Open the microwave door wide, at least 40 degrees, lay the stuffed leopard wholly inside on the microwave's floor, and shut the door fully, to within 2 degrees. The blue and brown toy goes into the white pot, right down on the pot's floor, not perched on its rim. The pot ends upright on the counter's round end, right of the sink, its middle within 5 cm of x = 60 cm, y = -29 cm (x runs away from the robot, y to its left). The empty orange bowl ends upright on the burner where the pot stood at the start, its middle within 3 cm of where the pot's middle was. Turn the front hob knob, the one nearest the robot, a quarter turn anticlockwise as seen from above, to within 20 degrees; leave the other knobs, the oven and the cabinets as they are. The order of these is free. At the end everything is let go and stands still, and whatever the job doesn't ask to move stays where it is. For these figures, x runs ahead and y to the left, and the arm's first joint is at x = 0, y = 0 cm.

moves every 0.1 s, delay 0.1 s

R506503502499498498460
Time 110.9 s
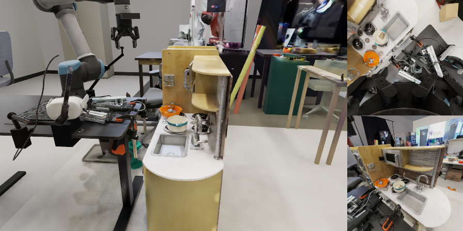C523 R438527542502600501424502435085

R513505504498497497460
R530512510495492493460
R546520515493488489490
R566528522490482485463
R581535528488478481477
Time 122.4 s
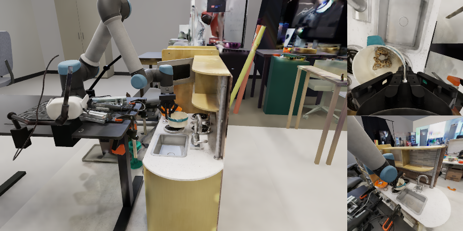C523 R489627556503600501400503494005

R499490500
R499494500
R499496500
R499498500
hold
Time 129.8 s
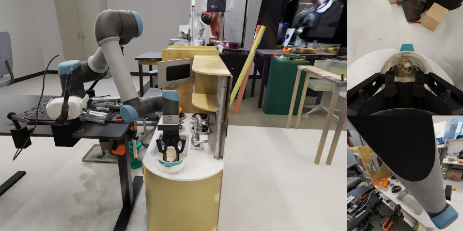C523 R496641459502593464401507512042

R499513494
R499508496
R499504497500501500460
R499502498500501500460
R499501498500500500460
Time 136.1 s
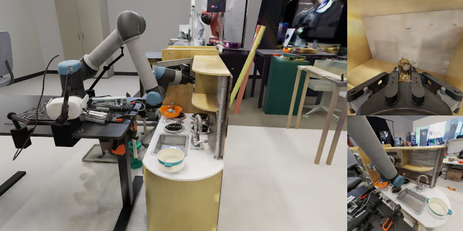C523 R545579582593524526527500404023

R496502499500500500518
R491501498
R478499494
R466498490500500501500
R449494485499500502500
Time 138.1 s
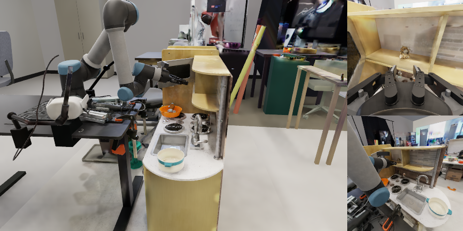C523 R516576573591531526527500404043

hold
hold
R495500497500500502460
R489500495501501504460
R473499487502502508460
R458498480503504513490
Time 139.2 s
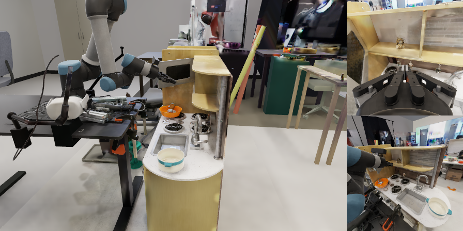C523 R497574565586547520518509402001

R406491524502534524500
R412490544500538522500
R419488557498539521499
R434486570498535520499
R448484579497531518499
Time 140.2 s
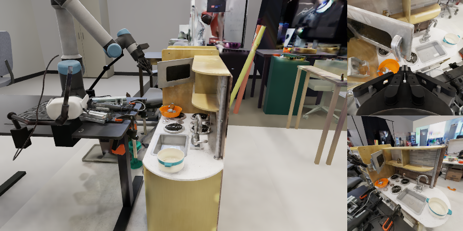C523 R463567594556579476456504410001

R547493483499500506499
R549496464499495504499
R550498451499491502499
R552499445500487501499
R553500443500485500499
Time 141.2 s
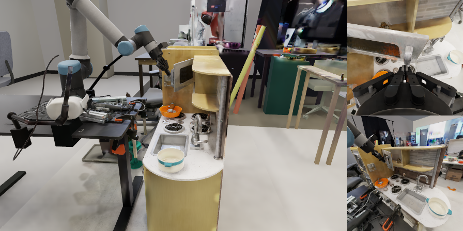C523 R493565574554582484472500404001

R557500466500487499499
R549500474500489499499
R542500479500491500499
R533500485500493500499
R526501490500495500499
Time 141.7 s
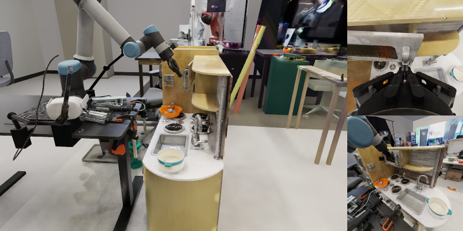C523 R509565565557582491485500401001

R518501493500496500499
R513501496
R508502497
R505502498
R504502499
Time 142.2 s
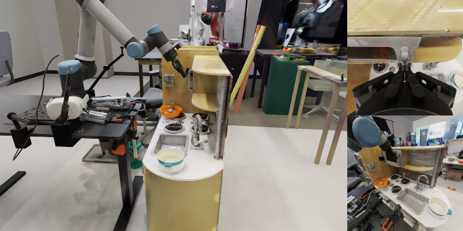C523 R514565563557582494489500401001

R503502499
R502501500
hold
hold
hold
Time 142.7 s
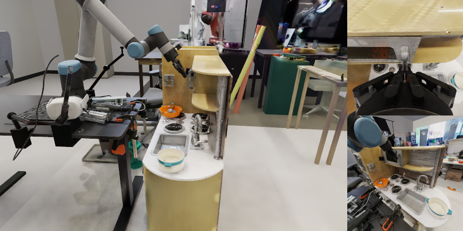C523 R515565562557582494489500401001

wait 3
R494501501
R489502502500500501499
R474508505504500505529
R460513508507499508529
R449528516513499513529
R442541522517500517529
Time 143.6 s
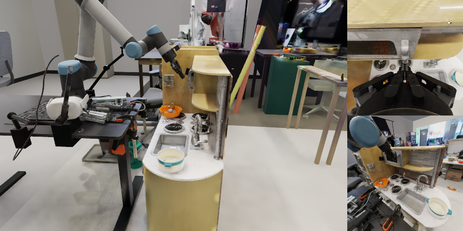C523 R510567563554584496489502401006

R447561531519501519518
R453575538520503520500
R462588544520504520500
R468597547519504520500
R472602550520504521500
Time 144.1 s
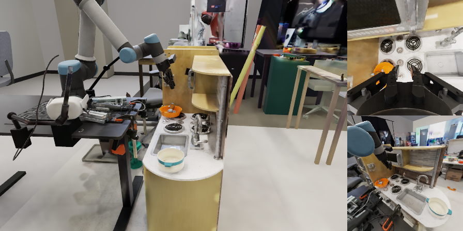C523 R496585572537592512486518403030

R475604551520503521500
R477598548519502520500
R479590545518502518500
R484572536514501515500
R488556528511501511500
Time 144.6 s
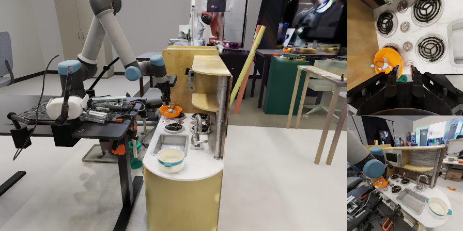C523 R488615586518594529477533408030

R492536519507500507500
R495521511504500504500
R498511507502500502500
R499505504
R500502502
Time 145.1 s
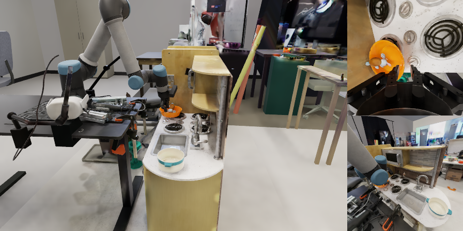C523 R486626592510593536474538411030

hold
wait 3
R501504503
R501509505
R502519509
R503528513
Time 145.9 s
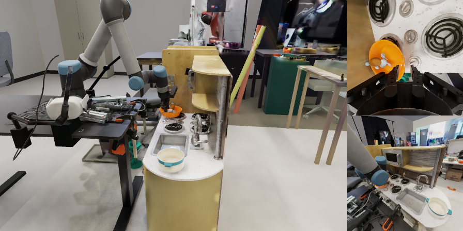C523 R486627593510593536474538411030

R503532514
R504534514
R503528512
R502523509
R501515505
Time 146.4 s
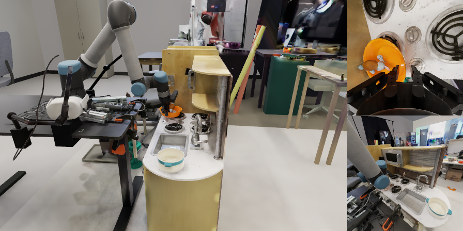C523 R487636597510592537474538411030

R501509502
R500504501500500500470
R500502500500500500470
R500501499500500500470
hold
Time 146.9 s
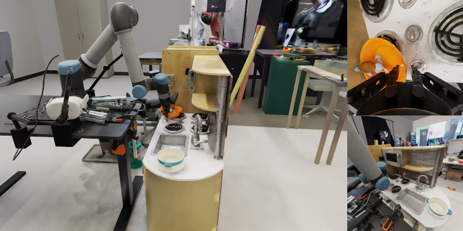C523 R487639598511592537474538411024

R500495499500500500482
R500489499500500500495
R500478499500500500495
R500468499500500500495
R499466500
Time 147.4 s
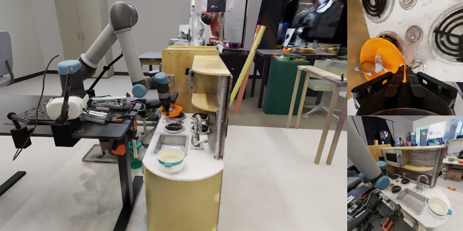C523 R487637598511592537474538411005

R499467500
R498476500
R498484500
R498490500
R498495500
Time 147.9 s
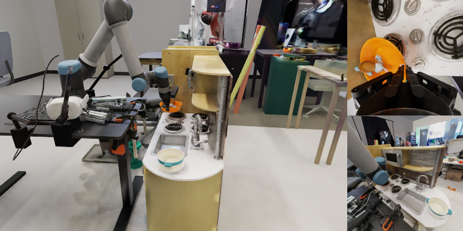C523 R487629598511592537474538411005

R498497500
R498498500
hold
hold
hold
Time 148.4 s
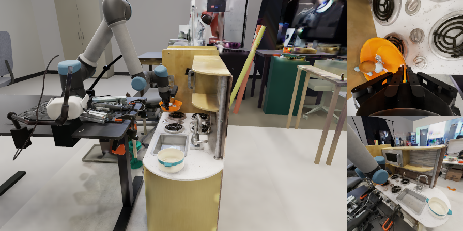C523 R487628598511592537474538411005

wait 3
R502501493
R502501486501501500495
R504502468502503500495
R505503451504504500495
R507504430506506500495
R509505413507507499495
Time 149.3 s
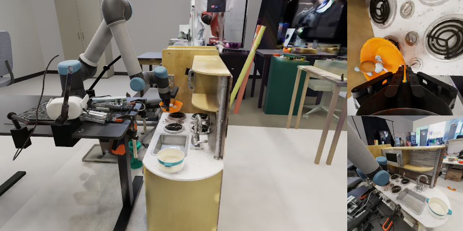C523 R488628591511592538473540412005

R510506401507507499495
R510507395507507499495
R513510398503503500495
R516513402500500500495
R518518418496496501495
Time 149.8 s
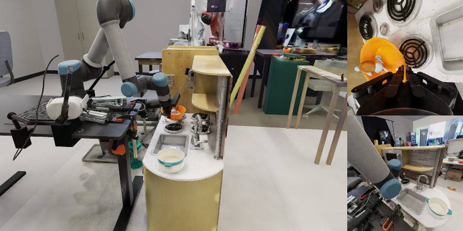C523 R492629563514589543468545417005

R518522433493492501495
R515523453493492501495
R511523468493493501495
R507519481495495501495
R505515489497497501495
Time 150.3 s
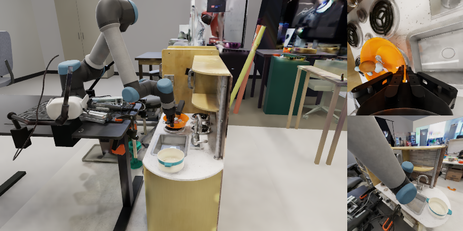C523 R496635545511592538473540413005

R503510494498499500523
R502506496499500500523
R501504498500500500523
R501503498500500500523
R501502498500500500514
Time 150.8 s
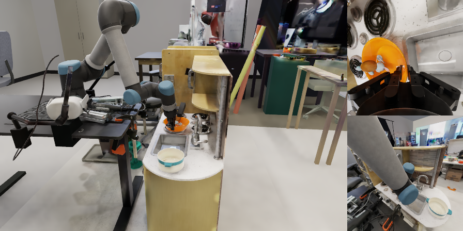C523 R497638543510592537474538411027

R501501498
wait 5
R499495499
R498489497
R494480492498502500500
R489472489497505501500
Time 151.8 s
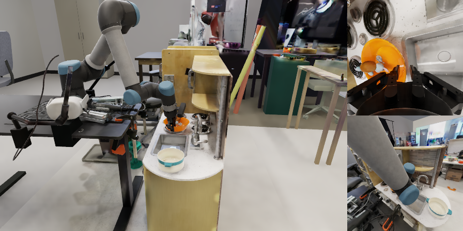C523 R497637542510592537474538411027

R482470497492512502500
R476471506489518504500
R474478529484526506500
R474486551480532507500
R477491574478537508500
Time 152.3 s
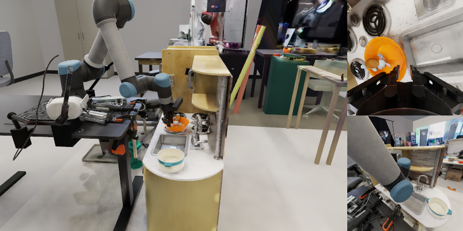C523 R492630543512596527461529413027

R481495590477540508500
R484500601481543509500
R487504606484546510500
R489509600491546509500
R491513593496546509500
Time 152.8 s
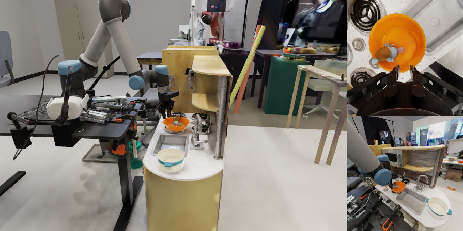C523 R487629569507600502426507433027

R493514575500539507500
R495513558502532505500
R496510538502521503500
R497506524502513502500
R498504514501507501500
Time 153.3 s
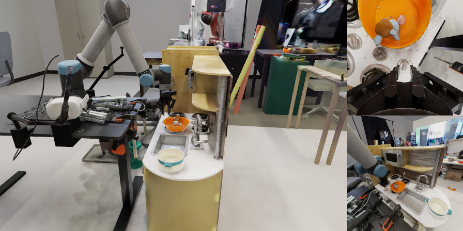C523 R485633589501600499406500466027

R499502508501503501500
R499501505
R499501503
R499500502
hold
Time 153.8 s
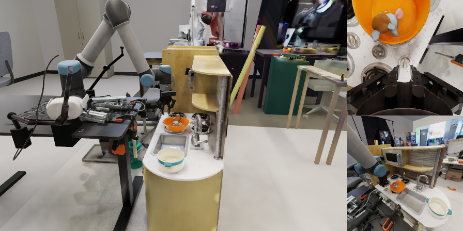C523 R484634592500600500405500470027

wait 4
R500504500
R500507500
R500516500
R500524500
R500527500
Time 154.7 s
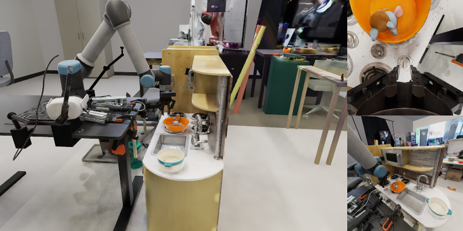C523 R484635592499600500405500470027

R501528500
R501523500
R501517500
R501511500500500500485
R501506500500500500485
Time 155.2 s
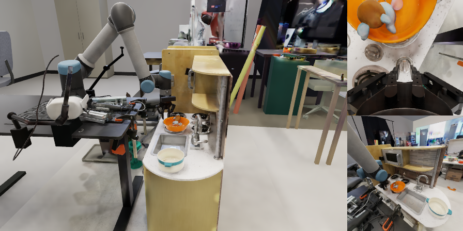C523 R484643592499600500405499470027

R501503500500500500485
hold
R501501500500494499500
R500501500500488499500
R500500500500472499500
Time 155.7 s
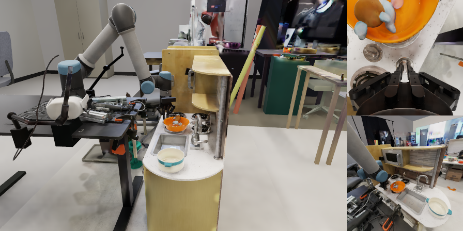C523 R484644592499600500405499468012

R500500499500458500500
R499500499500444500500
R499500499500434500500
R499500499500429500500
R499500500500426500500
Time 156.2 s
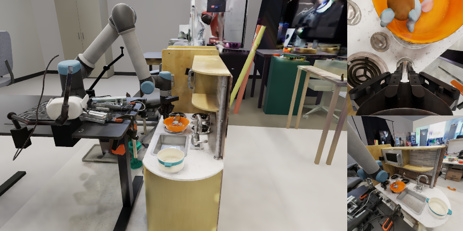C523 R484644592500600500434500425012

R499500500500425500500
R499500499500424500500
R499500499500426500500
R499500499500428500500
R499500499500440500500
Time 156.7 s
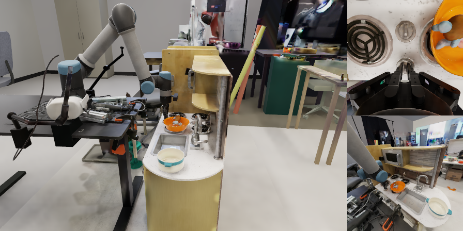C523 R484644592500600500498500400012

R499500499500451500500
R499496499500468500518
R499491499500481500518
R499482499500490500518
R499474499500495500518
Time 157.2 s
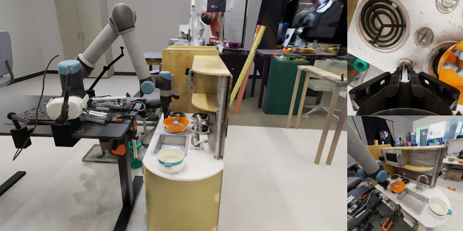C523 R484643592500600500544500410018

R499473499500498500507
R498473499
R498480499
R498487499
R498492499
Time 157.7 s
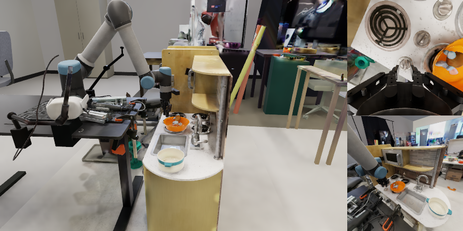C523 R485636592500600500546500411030

R498495499
R498497499
R499498499
R499498499
hold
